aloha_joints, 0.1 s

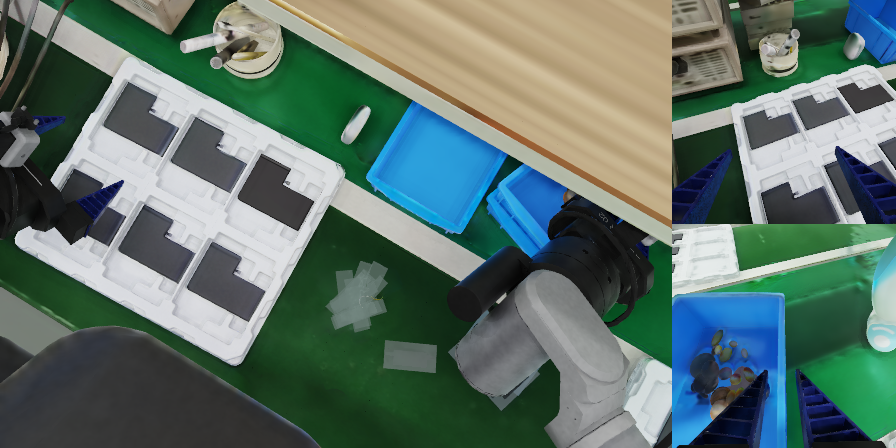R joints -45 -51 62 -105 -1 76 6, 498 -266 107, 76 -28 -59, -35 -94 0, 30. L joints 49 52 -1 -129 28 9 81, 248 313 104, 78 -23 -58, -28 -96 0, 103. Camera 177 -64 1038, 15 9 -98, 51 -86 0
[0.849, 0.900, -0.023, -2.260, 0.486, 0.154, 1.408, 1.00, -0.778, -0.884, 1.082, -1.826, -0.016, 1.320, 0.100, 0.29]

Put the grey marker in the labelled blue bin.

[0.858, 0.902, 0.001, -2.287, 0.577, 0.186, 1.318, 0.60, -0.768, -0.914, 1.077, -1.960, -0.025, 1.422, 0.101, 0.29]
